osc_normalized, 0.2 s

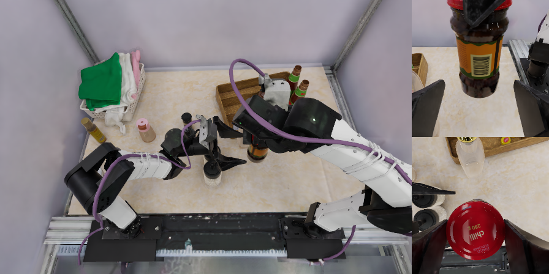R 210 -115 305, 70 -4 -72, -4 -100 2, 66. L 207 -63 223, 0 -98 18, -100 1 1, 88. Camera -110 22 860, 49 3 -87, 0 -100 -4

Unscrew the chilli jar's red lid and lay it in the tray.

[0.000, 0.000, 0.000, 0.000, 0.000, 0.000, -0.13, -0.003, -0.173, 0.015, -0.006, -0.006, -0.002, -1.00]
